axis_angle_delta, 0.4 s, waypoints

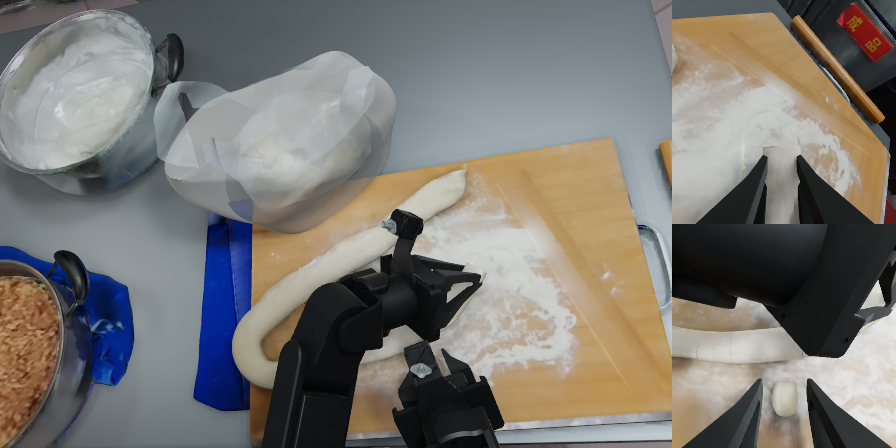R 450 121 46, 68 41 -61, 52 -85 0, 33. L 556 94 56, 53 -68 -51, -47 -73 49, 19. Camera 358 17 747, 31 33 -89, 23 -94 -27

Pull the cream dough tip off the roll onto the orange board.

right position: 0.1 -0.6 1.7; rotation: 0.41 0.81 -0.42 1.1; gripper: 3.4
left position: 0.0 0.0 0.0; rotation: 0.47 0.73 -0.50 0.1; gripper: 1.8
